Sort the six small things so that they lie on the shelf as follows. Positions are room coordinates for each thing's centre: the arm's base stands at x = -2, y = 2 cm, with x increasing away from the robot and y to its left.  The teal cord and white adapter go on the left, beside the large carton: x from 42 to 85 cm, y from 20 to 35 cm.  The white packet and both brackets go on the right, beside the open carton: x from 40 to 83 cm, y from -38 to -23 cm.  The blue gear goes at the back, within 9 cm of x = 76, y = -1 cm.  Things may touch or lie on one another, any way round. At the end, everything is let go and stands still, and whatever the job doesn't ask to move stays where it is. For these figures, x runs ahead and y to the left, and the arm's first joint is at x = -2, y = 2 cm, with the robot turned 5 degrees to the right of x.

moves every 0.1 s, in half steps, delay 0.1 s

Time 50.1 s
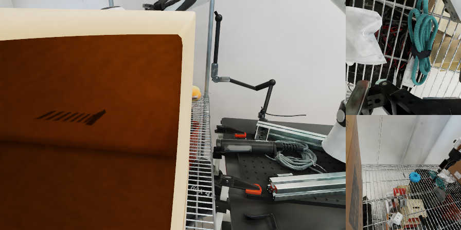C527 R454595436500600499514499401089e563480418

R500502504
R498502505
R500502504
hold
hold
hold
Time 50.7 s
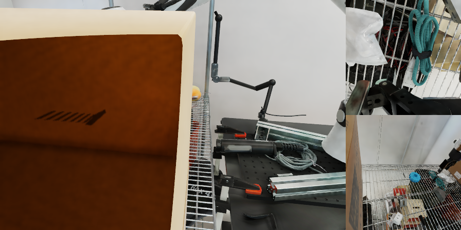C527 R454595436500600499513499401089e563480418

hold
R498526496
R500552491500502500500
R499578492503504501500
R492596493
R489580496
R487574499
R484562503
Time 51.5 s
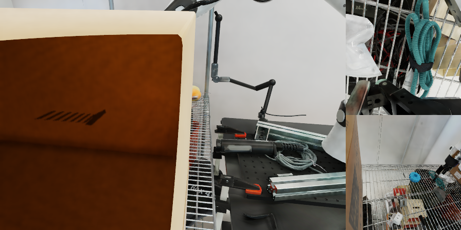C527 R456606435500600499512499401089e561484418

R481552506
R481550506
R483546506
R483544506
R483534506
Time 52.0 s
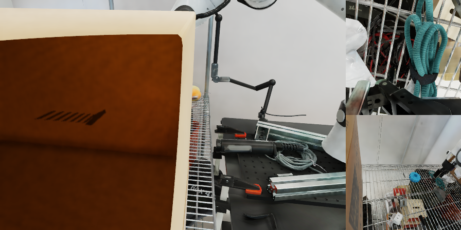C527 R456614435500600499512499401089e559489418

R483530506
R485530505
R485526505
R486524504
R488520503
